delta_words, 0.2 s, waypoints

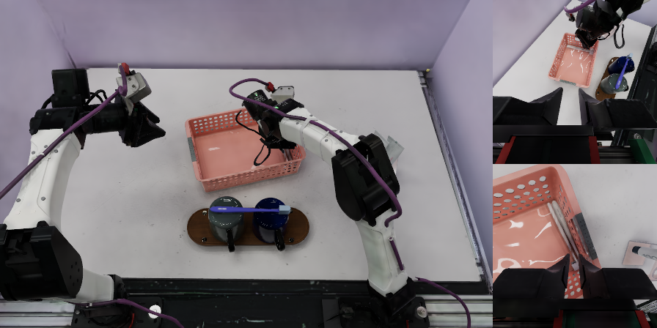R 99 886 603, 27 79 55, 96 -21 -18, 21. L -203 687 518, 80 41 43, 47 0 -88, 34. Camera 952, -1 86 52, 100 1 0

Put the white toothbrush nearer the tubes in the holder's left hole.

R left 1 down 17 away 4 tipaway 2 tipleft 2 close 1 L right 0 tipaway 0 open 1
